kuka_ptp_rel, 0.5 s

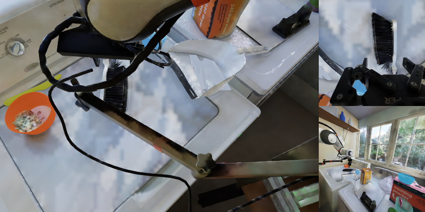R joints 47 36 9 -86 -8 124 78, 579 -422 101, 2 -2 -100, 94 -35 2, 84. Camera 566 -62 533, -13 -44 -89, -96 28 0

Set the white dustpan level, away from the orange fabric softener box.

PTP_REL {A1 -1.84, A2 -9.03, A3 -1.80, A4 -11.80, A5 2.04, A6 2.97, A7 4.82}
GRIP(84.4)
